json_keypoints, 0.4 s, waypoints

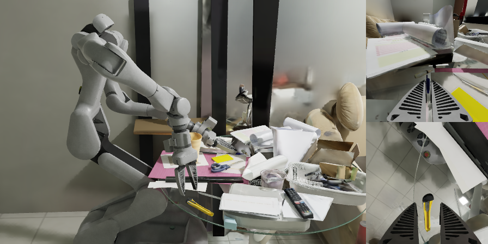R 416 -342 61, 16 -13 -98, 66 75 0, 56. L 602 142 20, 88 -7 -46, -8 -100 0, 11. Camera 541 -1764 865, -10 93 -34, 99 10 0
{"right": {"points": [396.9, -325.3, 178.7, 390.6, -370.2, 61.2, 441.1, -312.9, 61.4]}, "left": {"points": [495.8, 150.7, 75.0, 600.8, 127.1, 19.7, 603.2, 157.9, 19.7]}}

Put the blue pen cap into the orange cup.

{"right": {"points": [396.1, -325.5, 178.2, 390.2, -370.0, 60.6, 440.3, -312.9, 61.0]}, "left": {"points": [495.3, 150.2, 74.6, 600.4, 132.9, 18.5, 601.8, 152.8, 18.5]}}
